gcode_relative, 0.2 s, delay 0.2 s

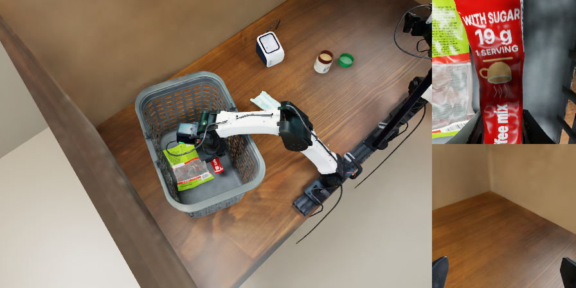R 209 -432 243, 74 -65 -18, -66 -75 0, 95. L 328 516 83, 4 -9 -99, -33 -94 8, 29. Camera -71 844 1190, 35 -30 -89, -65 -76 0

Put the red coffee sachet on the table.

T1 G91 G1 X0.0 Y0.0 Z0.0 A0.0 B0.0 C0.0 S95.4
T2 G91 G1 X-0.9 Y-0.9 Z-0.1 A-0.1 B0.2 C0.0 S25.7
